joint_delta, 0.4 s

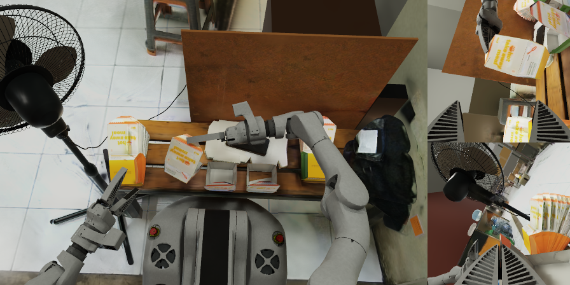R joints -7 -31 -70 -55 82 -53 67, 513 92 291, -16 98 -10, 47 -2 -88, 2. L joints 151 47 -36 -128 38 -18 24, 377 277 255, 90 -43 -9, -15 -11 -98, 118. Camera -17 -9 1348, 44 2 -90, 5 -100 0

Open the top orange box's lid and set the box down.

R532484461329379587445499 L500500500502499502502502
